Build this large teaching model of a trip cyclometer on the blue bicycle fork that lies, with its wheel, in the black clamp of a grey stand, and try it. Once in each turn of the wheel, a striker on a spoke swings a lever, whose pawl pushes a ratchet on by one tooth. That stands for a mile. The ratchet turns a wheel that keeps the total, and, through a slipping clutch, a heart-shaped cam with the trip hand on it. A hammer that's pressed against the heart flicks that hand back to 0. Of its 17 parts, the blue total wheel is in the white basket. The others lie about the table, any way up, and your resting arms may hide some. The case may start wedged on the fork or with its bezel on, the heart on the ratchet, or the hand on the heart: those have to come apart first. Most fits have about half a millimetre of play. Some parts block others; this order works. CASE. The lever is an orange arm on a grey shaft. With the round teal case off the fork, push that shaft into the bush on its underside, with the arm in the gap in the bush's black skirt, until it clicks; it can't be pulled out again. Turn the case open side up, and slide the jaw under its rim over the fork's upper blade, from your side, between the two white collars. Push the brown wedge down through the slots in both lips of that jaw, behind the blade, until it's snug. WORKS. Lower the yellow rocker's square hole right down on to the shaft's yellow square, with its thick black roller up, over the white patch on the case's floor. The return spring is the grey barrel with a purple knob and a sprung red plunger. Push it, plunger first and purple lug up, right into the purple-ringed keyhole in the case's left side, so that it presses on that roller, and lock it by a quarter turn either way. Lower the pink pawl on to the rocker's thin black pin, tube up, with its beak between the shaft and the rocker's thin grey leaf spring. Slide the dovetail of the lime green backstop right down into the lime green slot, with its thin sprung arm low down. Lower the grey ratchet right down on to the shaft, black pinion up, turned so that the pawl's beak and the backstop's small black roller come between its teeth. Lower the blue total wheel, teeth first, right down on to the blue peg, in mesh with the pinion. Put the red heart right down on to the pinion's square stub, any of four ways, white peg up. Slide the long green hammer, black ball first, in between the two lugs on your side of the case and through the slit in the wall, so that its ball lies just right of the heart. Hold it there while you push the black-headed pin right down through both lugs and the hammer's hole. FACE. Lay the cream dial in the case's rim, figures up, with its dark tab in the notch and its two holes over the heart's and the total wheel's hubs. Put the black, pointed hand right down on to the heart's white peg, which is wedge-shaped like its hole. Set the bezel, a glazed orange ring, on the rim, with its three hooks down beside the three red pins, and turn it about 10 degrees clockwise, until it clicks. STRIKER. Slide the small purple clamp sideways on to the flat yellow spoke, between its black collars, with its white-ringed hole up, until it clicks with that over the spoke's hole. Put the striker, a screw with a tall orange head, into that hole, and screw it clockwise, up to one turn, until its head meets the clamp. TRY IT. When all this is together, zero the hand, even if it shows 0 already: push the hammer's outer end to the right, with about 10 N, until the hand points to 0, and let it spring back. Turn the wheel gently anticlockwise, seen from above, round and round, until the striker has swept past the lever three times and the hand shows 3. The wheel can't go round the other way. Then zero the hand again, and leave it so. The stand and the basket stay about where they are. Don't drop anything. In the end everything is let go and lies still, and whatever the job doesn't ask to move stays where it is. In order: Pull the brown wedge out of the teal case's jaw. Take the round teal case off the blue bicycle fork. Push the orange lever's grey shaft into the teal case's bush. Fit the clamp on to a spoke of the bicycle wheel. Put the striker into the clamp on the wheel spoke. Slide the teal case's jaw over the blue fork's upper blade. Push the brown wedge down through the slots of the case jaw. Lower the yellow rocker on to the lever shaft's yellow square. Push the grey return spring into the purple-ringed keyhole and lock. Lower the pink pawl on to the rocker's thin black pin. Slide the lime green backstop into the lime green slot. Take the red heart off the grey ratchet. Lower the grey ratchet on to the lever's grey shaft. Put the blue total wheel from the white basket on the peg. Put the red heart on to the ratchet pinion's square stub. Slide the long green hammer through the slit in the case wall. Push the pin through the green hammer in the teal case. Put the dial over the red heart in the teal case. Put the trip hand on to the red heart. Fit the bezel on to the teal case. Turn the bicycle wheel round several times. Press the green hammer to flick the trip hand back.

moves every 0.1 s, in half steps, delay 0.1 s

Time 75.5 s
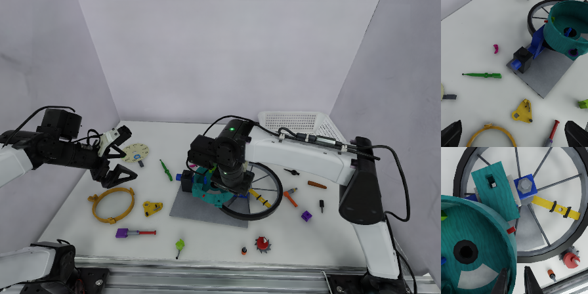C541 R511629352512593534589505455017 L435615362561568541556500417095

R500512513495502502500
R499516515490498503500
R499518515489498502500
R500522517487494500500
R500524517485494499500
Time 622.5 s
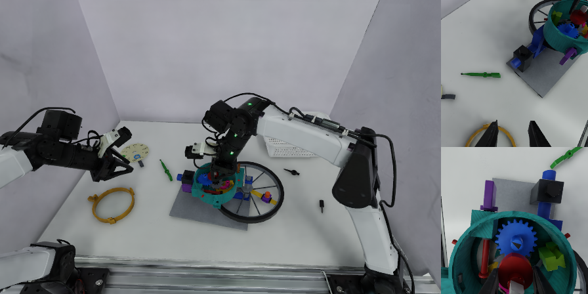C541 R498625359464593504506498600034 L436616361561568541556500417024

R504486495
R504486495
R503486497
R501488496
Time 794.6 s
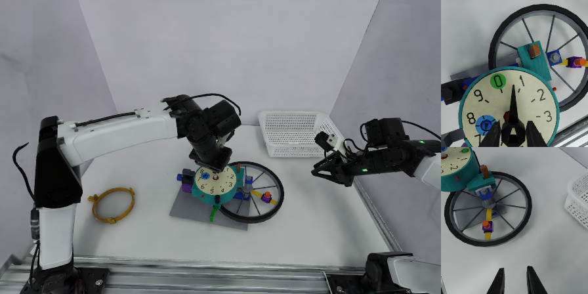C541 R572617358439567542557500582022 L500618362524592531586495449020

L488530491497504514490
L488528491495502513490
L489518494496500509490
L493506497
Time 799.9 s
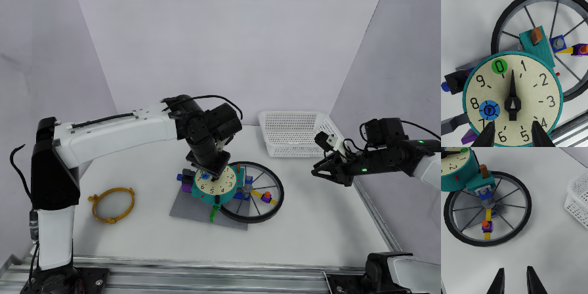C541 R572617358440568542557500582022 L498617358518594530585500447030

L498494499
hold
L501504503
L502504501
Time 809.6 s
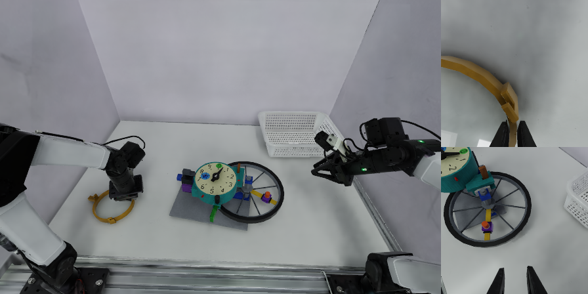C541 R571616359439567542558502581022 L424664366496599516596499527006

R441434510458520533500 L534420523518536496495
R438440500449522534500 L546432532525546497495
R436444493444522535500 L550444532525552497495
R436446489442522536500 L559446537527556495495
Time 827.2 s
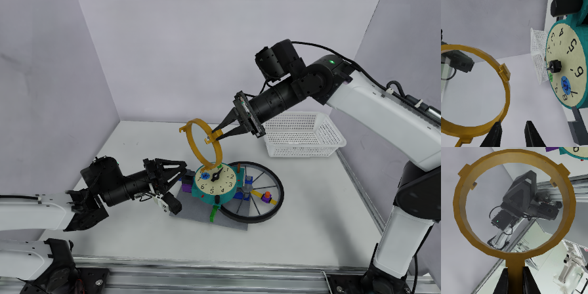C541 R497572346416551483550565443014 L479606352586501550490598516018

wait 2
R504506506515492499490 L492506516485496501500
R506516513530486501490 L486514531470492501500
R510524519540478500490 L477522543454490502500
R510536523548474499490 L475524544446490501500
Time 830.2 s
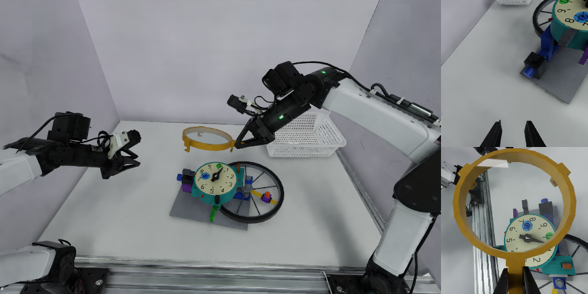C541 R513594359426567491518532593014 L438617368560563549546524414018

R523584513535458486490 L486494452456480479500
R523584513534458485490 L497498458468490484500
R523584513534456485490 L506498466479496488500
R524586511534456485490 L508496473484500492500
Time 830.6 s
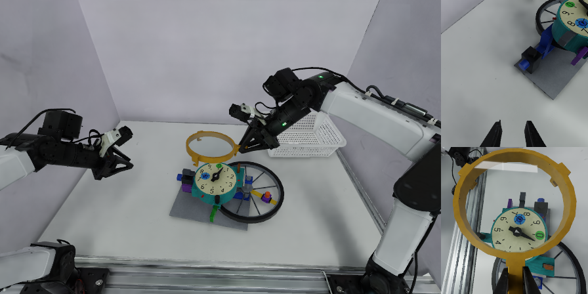C541 R516599360429570492500511599014 L435616364559567545555508417018

R519596507521468484490 L508494479488500493500
R514602503510478485490 L508492479490502492500
R507592503502488488490 L508492484494502493500
R502576507499494491490 L507496488495502496500
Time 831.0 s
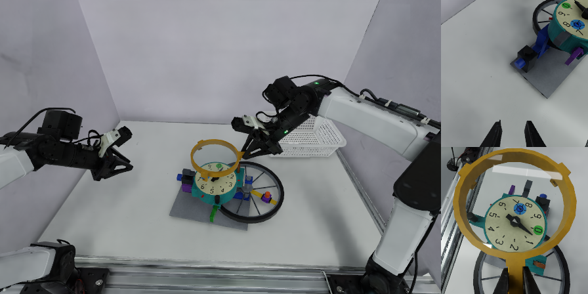C541 R519607361433574490484498599014 L435616363560568543556503417018

R501564509498498493490 L502496494
R501558509496500494490
R502562505494502493490
R502562505494502493490
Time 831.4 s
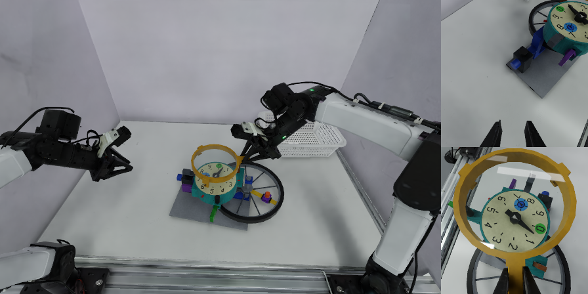C541 R519611361433574490481496598014 L436615361561567541556500417018

R501560503494502493490
R501552503494502493490
R502544501494502493490
R502540501494502493490
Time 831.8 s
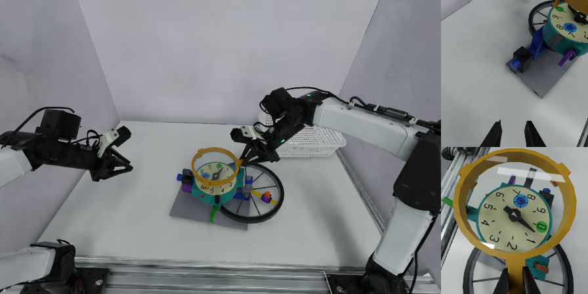C541 R519614362433574490481496598014 L436615361561567541556500417018

R503540499492502493490
R505540498492502493490
R505542498493502491490
R505538498492502493490
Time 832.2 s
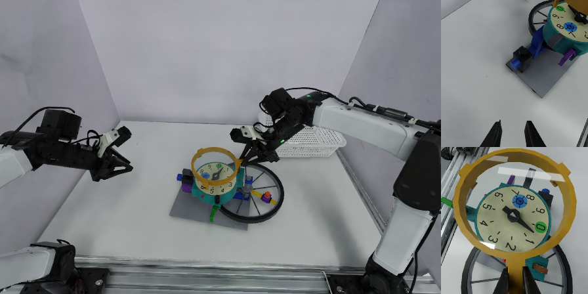C541 R519615362433574490481496598014 L436616361561568541556500417018

R502528501494502493490
R499518502495502496490
R499514502
R500508500
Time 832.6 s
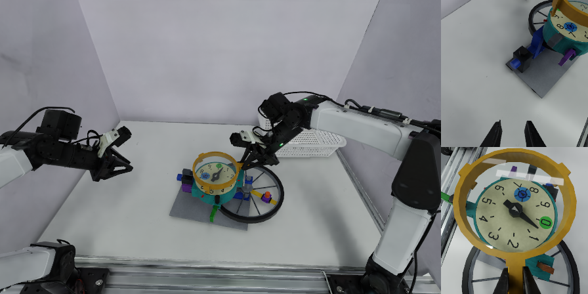C541 R520619362435575489481498598014 L436616361561568541556500417018

hold
hold
hold
hold
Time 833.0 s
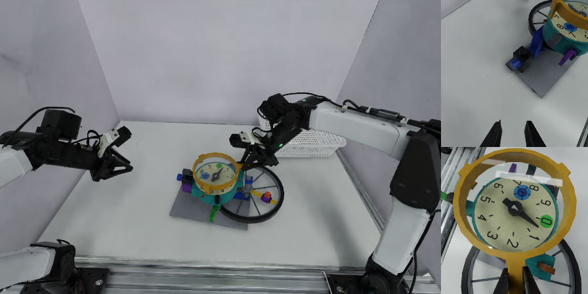C541 R520619362436576489482499598014 L436616361561568541556500417018

hold
R499500497
R499502497
hold
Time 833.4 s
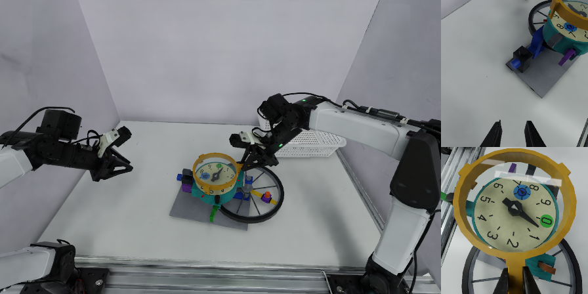C541 R520619362436576489482499598014 L436616361561568541555500417018

R498502499
R498502499
R498506499
R498508499
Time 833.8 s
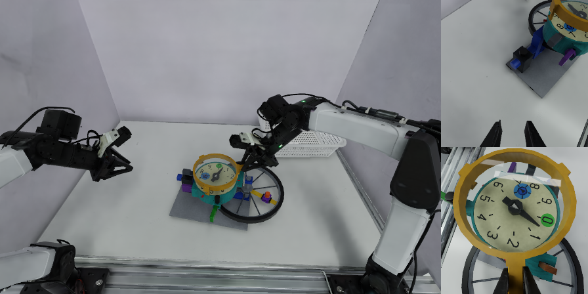C541 R520620362436576489482500598014 L436616361561568541555500417018

R498506499
R497504501
R497508501
R497514501
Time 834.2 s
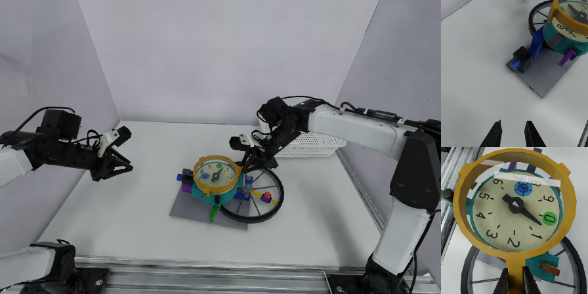C541 R520622362436576488482500598014 L436615361561567541555500417018

R497510501
R498512499
R498512499
R498512499
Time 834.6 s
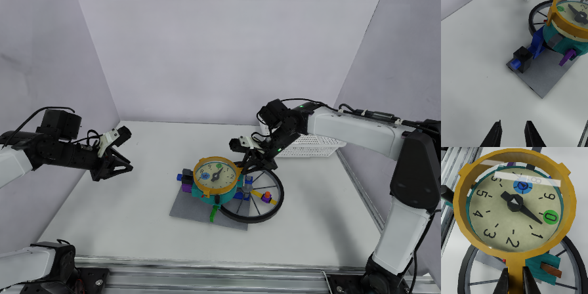C541 R520624362436576489482500598014 L436615361561567541555500417018

R498514499
R498514499
R498514499
R498508499
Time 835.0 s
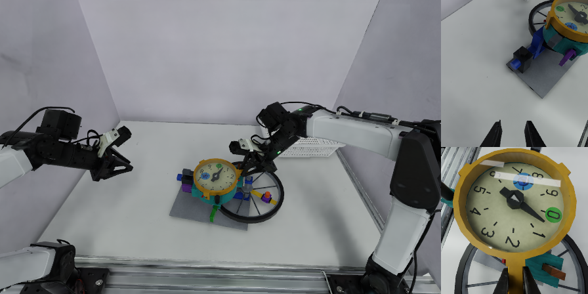C541 R520626362436576489482500598014 L436615361561567541555500417018

R498506499
R498506499
R498506499
R498506499
R498506499
R498506499
R498506499
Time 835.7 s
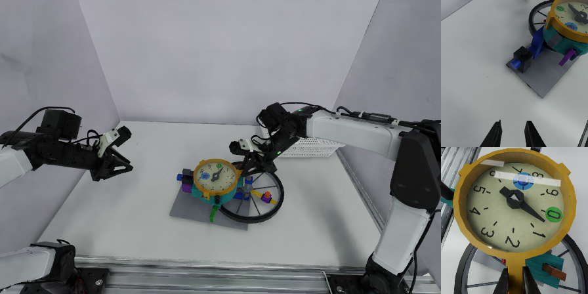C541 R520626362435575489482500598014 L436615361561567541555500417018

R498506499
R498506499
R500506500
R500506500
R500506500
R499504491501508498490
R499502487501516498490
R500502483501524498490
R501500485498520495490
R501500485498524493490
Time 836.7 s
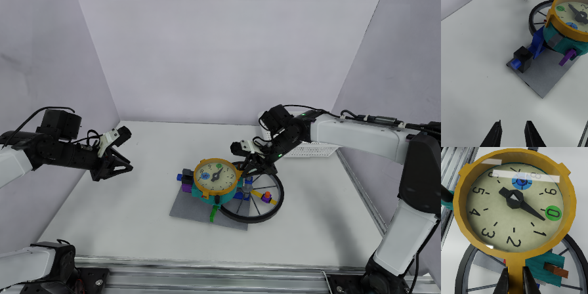C541 R520626361433574493488498599014 L436615361561567541555500417018

R500500483498524493490
R501500479498530495490
R500500483496526494490
R501502485493522495490
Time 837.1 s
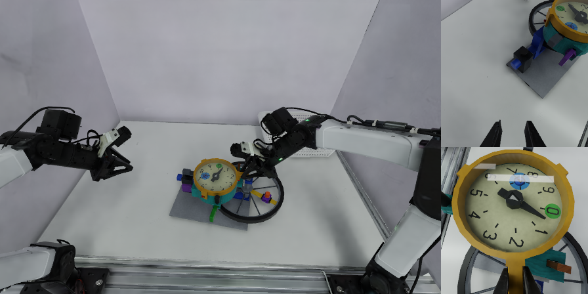C541 R520626360433574501496495600014 L436615361561567541555500417018

R501502485489516494490
R502502490493510495490
R502502494495508496490
R502502494497508497490
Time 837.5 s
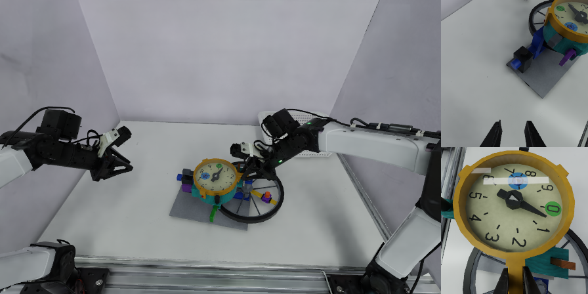C541 R520626359434575502501498600014 L436615361561567541555500417018

R502502494497506497490
R501502496497504497490
hold
hold
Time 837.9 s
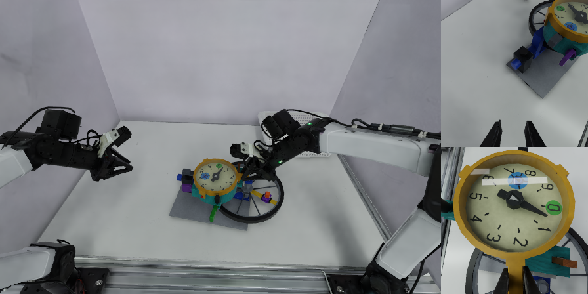C541 R520626358434575503503499600014 L436615361561567541555500417018

R500502500499502497514
R500500500500500500510
R511488500500500500509
R525474503
R544452502504494501500
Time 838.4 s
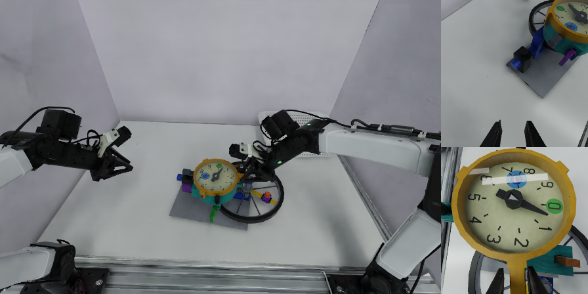C541 R520627357435576503506501600024 L436615361561567541555500417018

R555428502507492505500
R546424502510492508500
R525428501513488511500
R508448497511486511500
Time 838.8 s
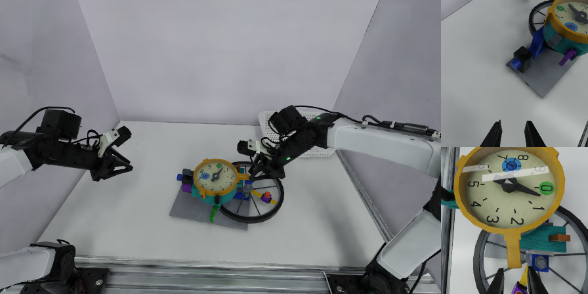C541 R526623358438578503509503600024 L436615361561567541555500417018

R501464496509486510500
R500466500509486510500
R497464503511486511500
R499466504511488511500
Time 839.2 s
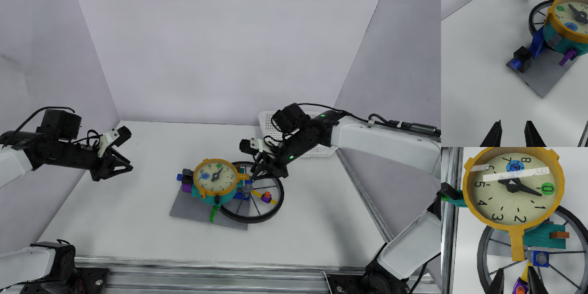C541 R527622357437578502507503600024 L436615361561567541555500417018

R499474504510490508500
R500484500507494505500
R500492500
hold
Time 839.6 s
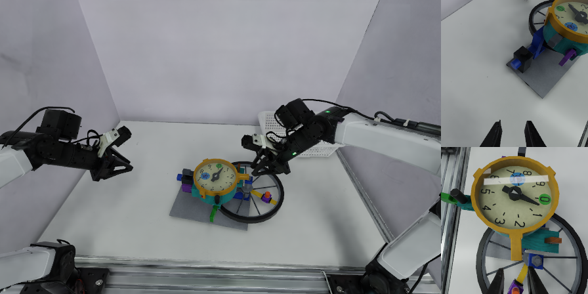C541 R527618357434575502503499600024 L436615361561567541555500417018

hold
hold
R490496522496510488489
R478492541493520478489
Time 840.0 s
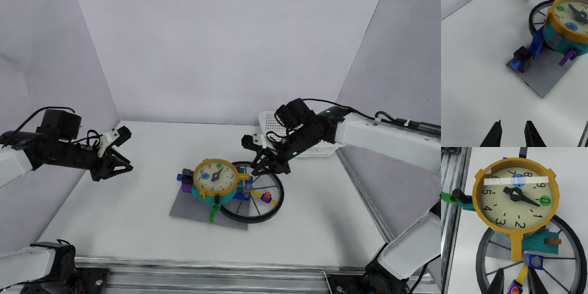C541 R527617357434575502502499600022 L436615361561567541555500417018

R467492558490528469486
R469518559485536460493
R479544544482540452491
R488550538482542451500
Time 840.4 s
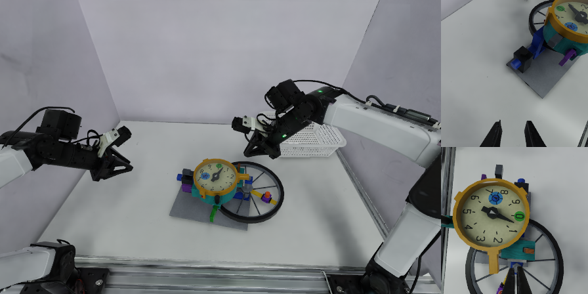C541 R521610367439579509511497599001 L436615361561567541555500417018

R493552536485544449500
R495556537487544448500
R502580524484536451500
R510594512481528454500
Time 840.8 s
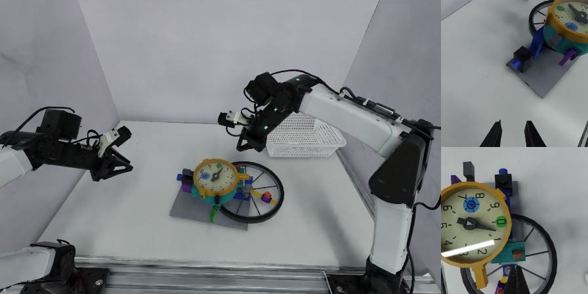C541 R516611373455588515527498596000 L436615361561567541555500417018

R518600503481520461500
R516586502485516466500
R511562500490510475500
R504542500494508483500
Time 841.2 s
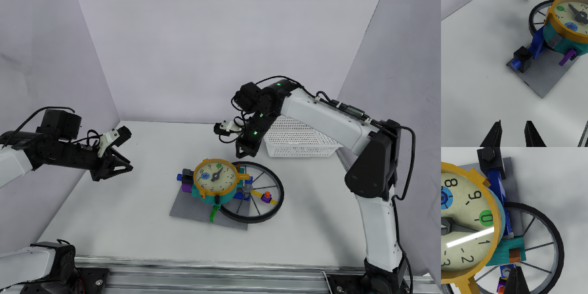C541 R517621375469595510534501594000 L436615361561567541555500417018

R503538499497506486500
R501544498498504489500
R501552498498504489500
R501558498498504489500
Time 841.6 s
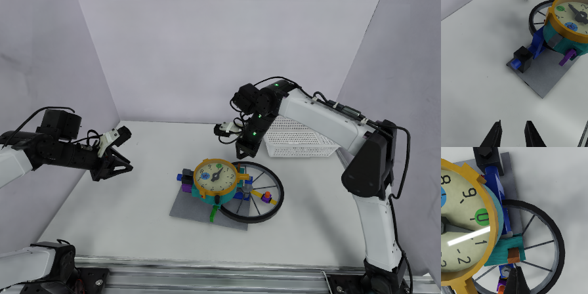C541 R518622375471595510535501594000 L436615361561567541555500417018

R500556500498504489500
R497548501501504492500
R497546503503504493500
R497548501501504492500
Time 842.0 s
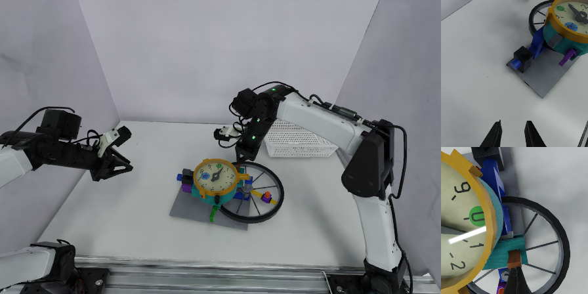C541 R518626374473596508535502594000 L436615361561567541555500417018

R497536501503504493500
R497526503505504493500
R497524501503504493500
R501524498503504493500
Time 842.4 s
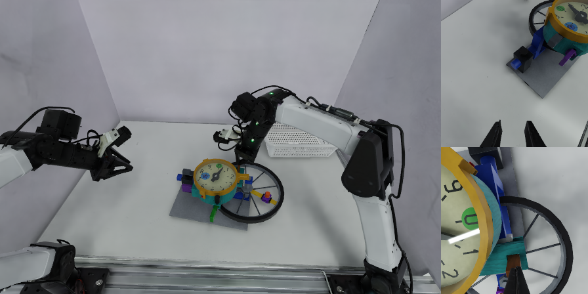C541 R518628375473596508535502594000 L436615361561567541555500417018

R499524497501504492500
R499524497501504492500
R499520497500504494500
R501520498
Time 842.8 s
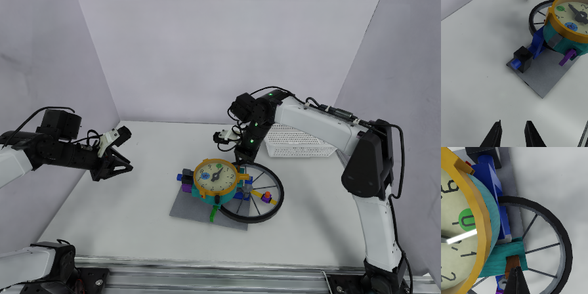C541 R518628375474596509536501593000 L436615361561567541555500417018

R501520496
R501520496
R501518496
R502516494
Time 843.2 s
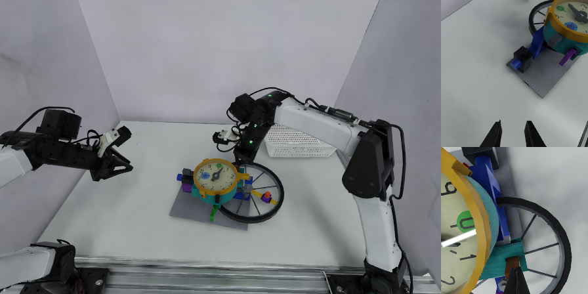C541 R517629375475596511538499593000 L436615361561567541555500417018

R502516494
R502516494
R502514494
R502514494
R502514494
R502514494
R502514494
R502514494
R502514494
R504514495
R502498494
R502482494
R502464494
R502448494
R502450494
